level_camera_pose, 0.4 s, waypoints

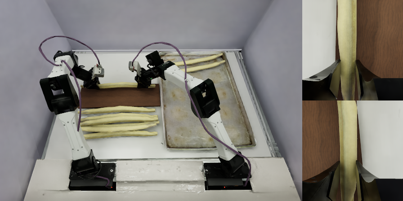R -69 803 567, -78 62 7, 5 -4 100, 27. L -293 803 559, 67 74 10, 10 3 -99, 26. Camera 859, 1 87 50, 100 -1 0
R483701392422562507505496600027 L427701390567574510510503401026

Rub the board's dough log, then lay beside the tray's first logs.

R483705393420560505504498600012 L428704392567573508511501401012
